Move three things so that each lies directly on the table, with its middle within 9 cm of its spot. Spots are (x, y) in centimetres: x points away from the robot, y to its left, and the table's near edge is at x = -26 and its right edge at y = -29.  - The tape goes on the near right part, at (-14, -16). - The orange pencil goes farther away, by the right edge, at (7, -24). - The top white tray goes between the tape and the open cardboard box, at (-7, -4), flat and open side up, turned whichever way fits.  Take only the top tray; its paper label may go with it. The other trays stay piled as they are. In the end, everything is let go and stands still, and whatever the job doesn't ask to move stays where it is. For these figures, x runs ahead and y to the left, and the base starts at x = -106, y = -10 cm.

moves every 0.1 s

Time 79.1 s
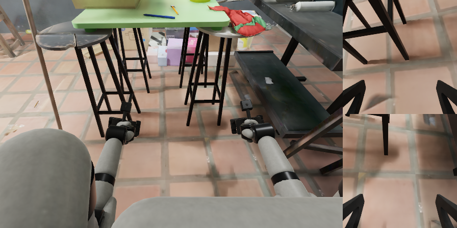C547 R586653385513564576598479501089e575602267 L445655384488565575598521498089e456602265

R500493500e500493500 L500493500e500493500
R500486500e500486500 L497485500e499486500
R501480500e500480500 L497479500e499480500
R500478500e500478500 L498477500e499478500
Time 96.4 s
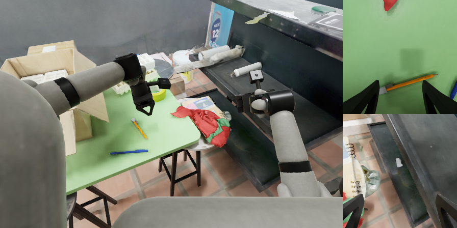C547 R581615381513564576598478501089e576602268 L478618369517598505528500404054e432548292

B517508491
B518508491
B518508492
B518508491
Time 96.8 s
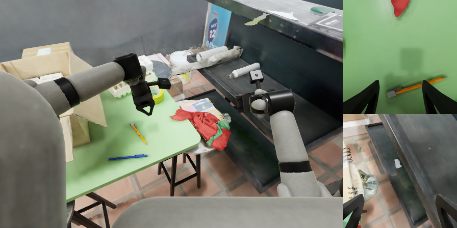C547 R581615381513564576598478501089e576602268 L478618369517598505528500404054e432548292

B518508491
B517507491
B517507491
B517507491
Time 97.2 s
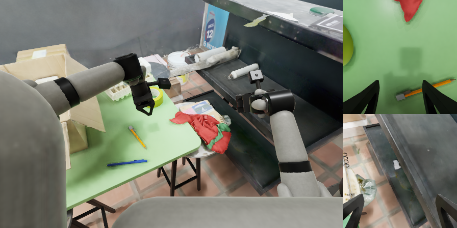C547 R581615381513564576598478501089e576602268 L478618369517598505528500404054e432548292

B518507491
B518507491
B519506491
B519506491
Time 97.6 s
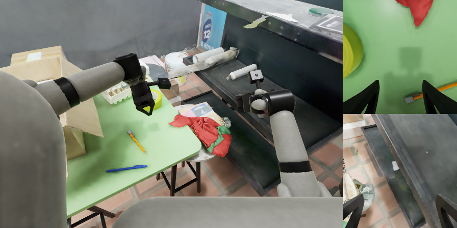C547 R581615381513564576598478501089e576602268 L478618369517598505528500404054e432548292

B519506491
B518506491
B518506491
B518506491
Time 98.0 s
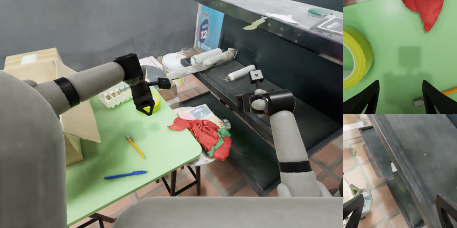C547 R581615381513564576598478501089e576602268 L478618369517598505528500404054e432548292

B518506491
B518506491
B518506491
B518506491
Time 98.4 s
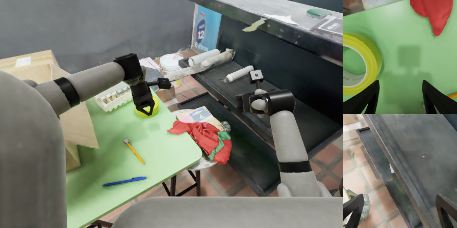C547 R581615381513564576598478501089e576602268 L478618369517598505528500404054e432548292

B519506491
B519506491
B519506491
B519506491
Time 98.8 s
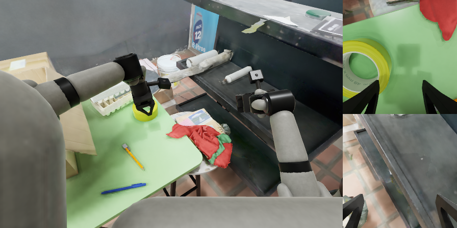C547 R581615381513564576598478501089e576602268 L478618369517598505528500404054e432548292

B518506491
B518507491
B518507491
B514505494
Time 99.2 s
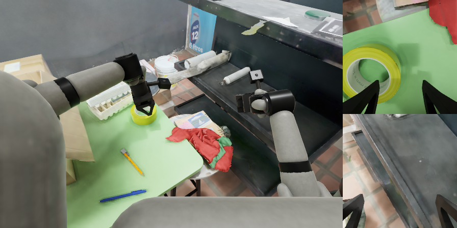C547 R581615381513564576598478501089e576602268 L478618369517598505528500404054e432548291

B509503497
hold
hold
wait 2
L496507499
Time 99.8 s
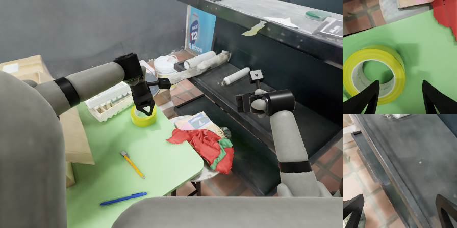C547 R581615381513564576598478501089e576602268 L478618369517598505528500404054e432548292

L493515499500499500500
L490520498
L488524498499498500500
L493515499
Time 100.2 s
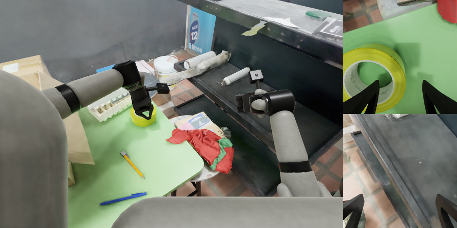C547 R581615381513564576598478501089e576602268 L477623369518598504528499404054e432551291

L496506500
hold
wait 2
L497509501
L494519501501499500500
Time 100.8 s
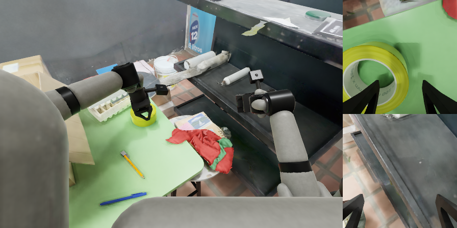C547 R581615381513564576598478501089e576602268 L475626370517598505529500404054e432552291

L494527499
L496528498
L501516499500500499460
L501505500500500499460
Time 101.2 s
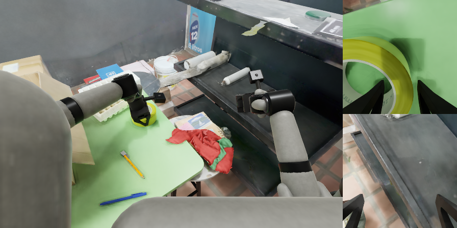C547 R581615381513564576598478501089e576602268 L473634369517598506530500405032e433556290

L501500501500500500460
L500500499499500500477
L500500499499500500478
L500500499500500500478
L500494500
L500487500
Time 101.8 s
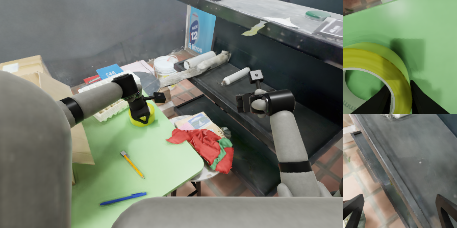C547 R581615381513564576598478501089e576602268 L473634369517598506530500405023e432556290

L502478499
L503469500
L506473502
L506484503
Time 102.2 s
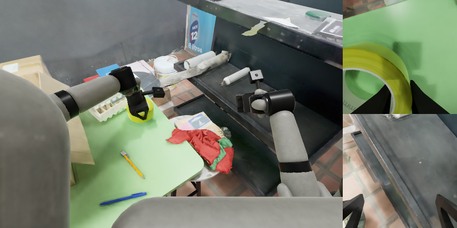C547 R581615381513564576598478501089e576602268 L472628369517598506530500405023e431553290

L505494499
L505495499
L505495499
L505495499
L505495499
L503496500
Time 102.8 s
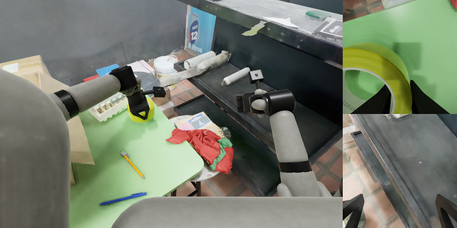C547 R581615381513564576598478501089e576602268 L473627369517598505530500405023e431553290

L501497500
L500498501
L500498501
L501498501
L501498501
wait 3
L503499492500501500490
L506499485500502500490
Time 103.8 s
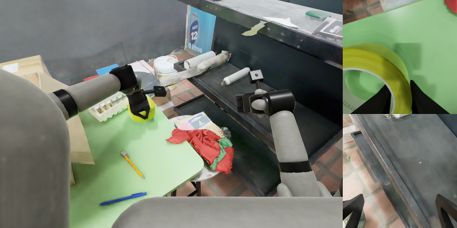C547 R581615381513564576598478501089e576602268 L475626368518598506529500404023e430552289

L512501469499505500490
L513504457499507501490
L518504446499509501490
L518505441499509501490
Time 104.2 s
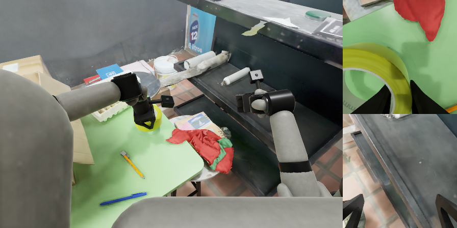C547 R581615381513564576598478501089e576602268 L482625351518598504518501402023e425549283

L520504440499510500490
L519503441499510500490
L519502441499509501490
L520502442499509501490
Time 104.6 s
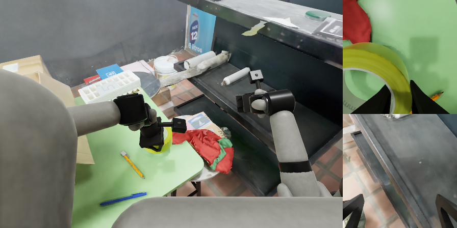C547 R581615381513564576598478501089e576602268 L491625327518598500504499400023e421547277

L518504452500508500490
L514506461501507500490
L506513478501504501490e502497500
L503519490e504499504
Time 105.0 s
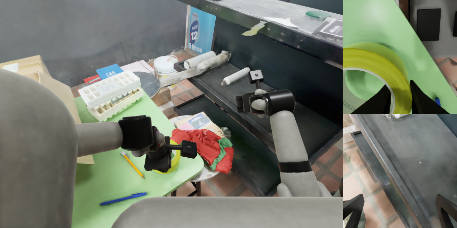C547 R581615381513564576598478501089e576602268 L496629312518598497495498400023e420547275

L498518502
L496516506
L497512501
L497508501
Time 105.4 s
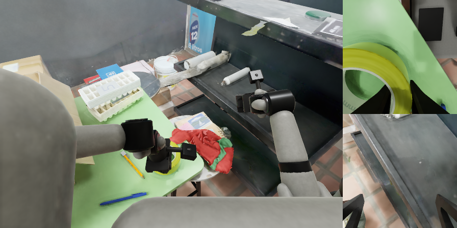C547 R581615381513564576598478501089e576602268 L496632314518598499495500400023e421548276

L497507500500499500519
L497506500500499500519
L497506499499500501517
L497505500
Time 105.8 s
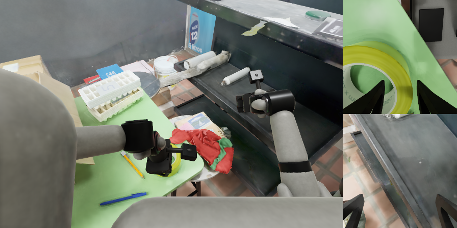C547 R581615381513564576598478501089e576602268 L497632314518598499495500400040e421548276

L496505501
L498503499
L498501499
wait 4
L500489500
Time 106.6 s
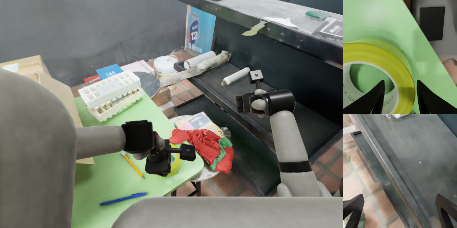C547 R581615381513564576598478501089e576602268 L496633314517599499495500400040e421547276

L500477500
L497468501500502499500
L495462502501504498500
L486472505501512498487e493454487
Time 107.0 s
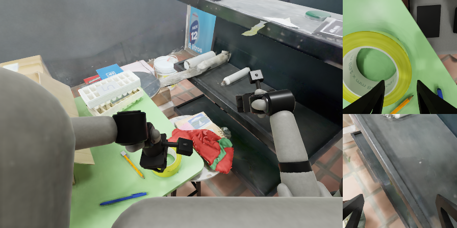C547 R581615381513564576598478501089e576602268 L494625314518598497490499401037e419540274

L482482504500520497487e494453484
L469492508499523498492
L460496514501522499500
L460498511500523499500
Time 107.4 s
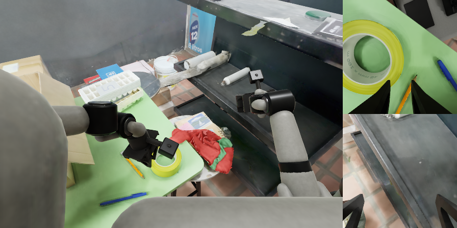C547 R581615381513564576598478501089e576602268 L484622315521597488457499410026e417527268

L462497512500523499500
L466499511500523498500
L470502509500522498500
L477513506500515499500
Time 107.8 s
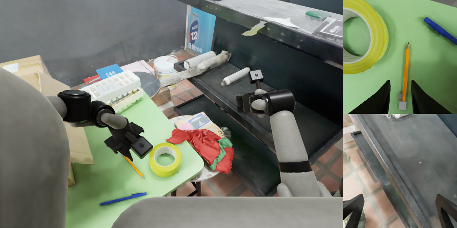C547 R581615381513564576598478501089e576602268 L470623319519597483431501428026e416526266

L484524503499508499500
L494528501499503499500
L502526502
L505514502
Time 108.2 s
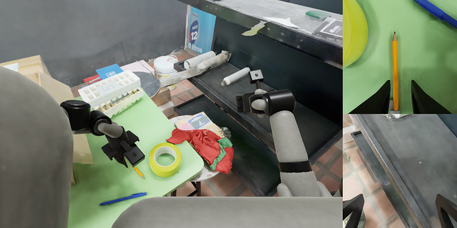C547 R581615381513564576598478501089e576602268 L466633318517596480427499431026e416531269

L504504503
L502498504
L502498504
L501498504
L501498504
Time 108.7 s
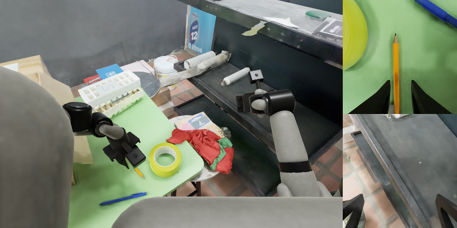C547 R581615381513564576598478501089e576602268 L467634318518596480427499431026e416532269

L501498503
L501498502
L501498501
L500499501
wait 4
L501502501
L501505502
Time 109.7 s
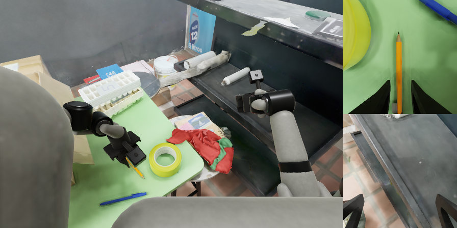C547 R581615381513564576598478501089e576602268 L467634319518596481427500431026e416533269

L501506502
L500507500
L500507500
L499506500
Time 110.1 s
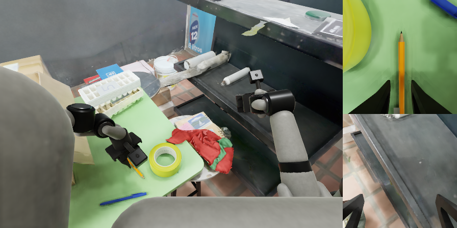C547 R581615381513564576598478501089e576602268 L468637320518596481427500431026e417535270

L499506500
L499506500
L499507500
L500508499
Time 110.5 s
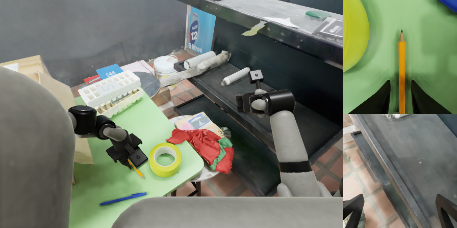C547 R581615381513564576598478501089e576602268 L468639320518596481427500431026e417536271

L499508499
L500500500
hold
L500500499
L500499499
L499498498
L499497498
L501498498
L502498498
L501498498
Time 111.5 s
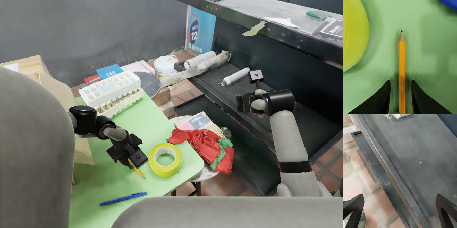C547 R581615381513564576598478501089e576602268 L468639320518596481427500431026e417536271

L501498498500500500474
L501499498500500500474
L502499497500500500486
L502499497499501499495
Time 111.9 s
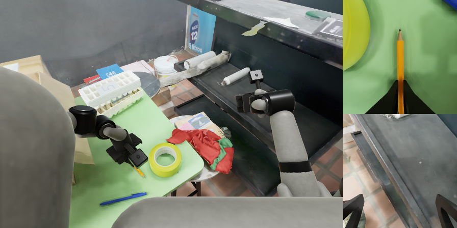C547 R581615381513564576598478501089e576602268 L467639320518597481428500431006e417536271

L502499497499501499495
L501499498500501500495
L501493499
L501487499
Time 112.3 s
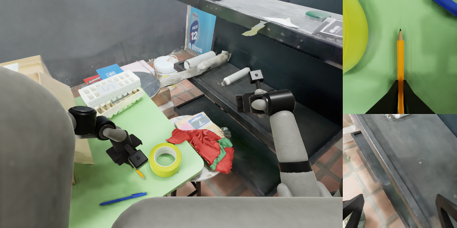C547 R581615381513564576598478501089e576602268 L468638319518596481427500431006e417535270

L501475502
L501467503
L501468502
L500474502
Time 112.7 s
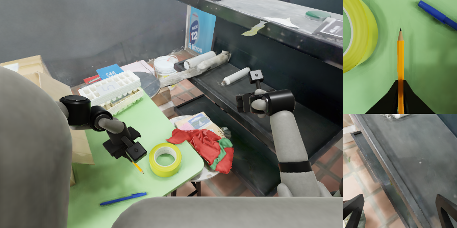C547 R581615381513564576598478501089e576602268 L468628320518596481427500431006e416529268

L500485501
L501493501
L502497501
L502497501
L502497500
L502498500
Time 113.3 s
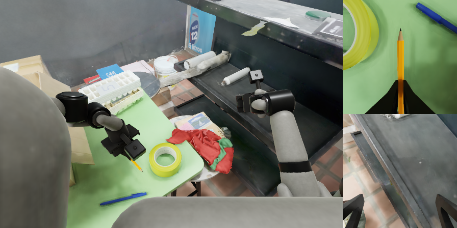C547 R581615381513564576598478501089e576602268 L468626320518596481428500431006e416528267

L502498500
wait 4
L502494511
L503488522
L503487544501494500495
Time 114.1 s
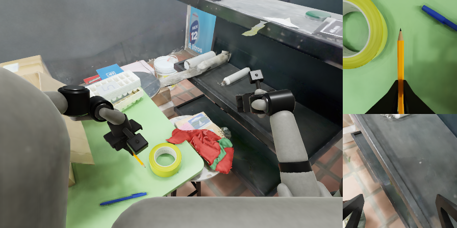C547 R581615381513564576598478501089e576602268 L470622324519596481427501432006e417529270

L500492558500488501495
L502498565500482501495
L506502566500479500495
L506505566499478500495
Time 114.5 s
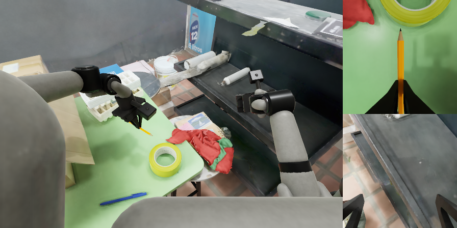C547 R581615381513564576598478501089e576602268 L472618351522597487445502417006e423536281

L506506566499477500495
L508509563499477500495
L508511561499478500495
L505523543499485500495
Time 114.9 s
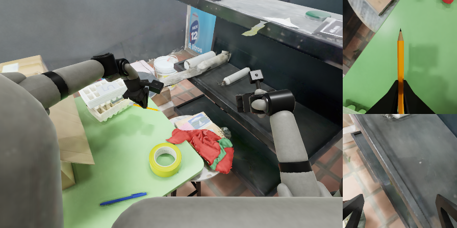C547 R581615381513564576598478501089e576602268 L474619374526596494468502405006e433544294

L503535525498491500495
L499544508497496500495
L497545500498497500495
L497534498
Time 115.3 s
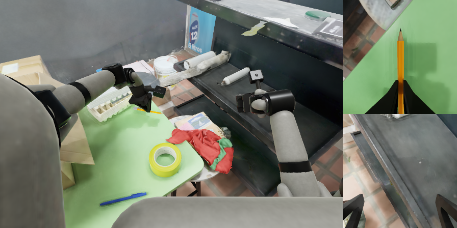C547 R581615381513564576598478501089e576602268 L476632380526596494475501403006e443552299

L496525498
L494514499
L493508499
L493507499499498501514
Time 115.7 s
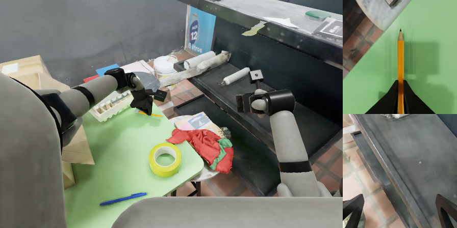C547 R581615381513564576598478501089e576602268 L477636380527596494475501403006e445554300

L493507499499498501513
L493506499499499501511
L493506498
L495505498
